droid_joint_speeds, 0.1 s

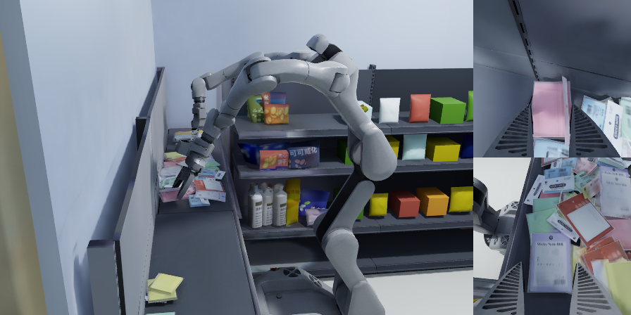R joints 38 -65 -116 -58 32 23 73, 495 -383 57, -5 40 -91, 99 11 0, 93. L joints -57 26 137 -106 -159 -19 52, 613 146 62, 51 15 -85, 28 -96 0, 73. Camera 530 1853 827, -9 -94 -34, -100 9 0

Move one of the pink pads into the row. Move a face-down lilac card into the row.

[0.01, -0.01, -0.03, -0.12, -0.02, -0.09, -0.08, 0.20, 0.00, 0.00, 0.00, 0.00, 0.00, 0.00, 0.00, 0.44]
